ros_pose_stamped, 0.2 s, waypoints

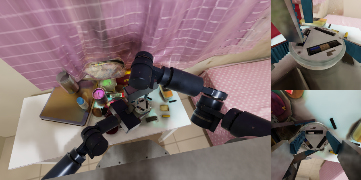R 443 -92 76, 0 -1 -100, 33 -94 1, 50. L 420 -92 41, 43 -82 -38, -88 -47 1, 91. Base. Head -10 60. Camera 151 -13 701, 49 -8 -87, -17 -99 0
right_pose: {position: {x: 0.4434, y: -0.0923, z: 0.0760}, orientation: {x: 0.986, y: 0.169, z: 0.000, w: 0.003}}
right_gripper: {position: 0.0495}
left_pose: {position: {x: 0.4201, y: -0.0918, z: 0.0407}, orientation: {x: 0.712, y: -0.427, z: 0.476, w: 0.291}}
left_gripper: {position: 0.0913}
base: {forward: 0.0000, left: 0.0000, turn_left: 0.000}
head: {pan: -0.174, tilt: 1.048}

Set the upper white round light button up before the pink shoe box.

right_pose: {position: {x: 0.4402, y: -0.0919, z: 0.0971}, orientation: {x: 0.985, y: 0.172, z: 0.005, w: -0.002}}
right_gripper: {position: 0.0494}
left_gripper: {position: 0.0754}
base: {forward: 0.0000, left: 0.0000, turn_left: -0.001}
head: {pan: -0.172, tilt: 1.046}
